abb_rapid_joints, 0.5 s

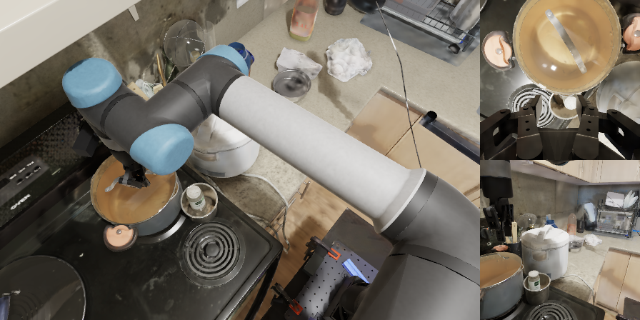R joints -179 -75 77 -92 -90 -30, 602 140 269, 0 0 -100, 50 -86 0, 43. Camera 256 231 874, 30 -36 -88, -77 -64 0
MoveAbsJ [-179.5,-75.0,76.6,-91.8,-89.9,-29.7], vmax, fine, tool0;
g_MoveTo 43.3;

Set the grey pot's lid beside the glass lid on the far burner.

MoveAbsJ [-177.4,-68.2,67.3,-89.1,-90.1,-35.3], vmax, fine, tool0;
g_MoveTo 36.4;
